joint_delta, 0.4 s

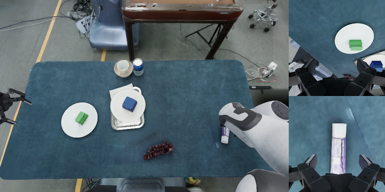R joints 11 16 -37 -142 23 154 106, 411 -480 67, 0 0 -100, 29 96 0, 85. L joints 13 17 27 -106 -19 92 -64, 429 507 241, -21 -46 -86, 91 -42 0, 85. Camera 247 -27 884, 39 1 -92, 2 -100 0

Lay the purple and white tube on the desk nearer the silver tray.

R494511510503513504497481
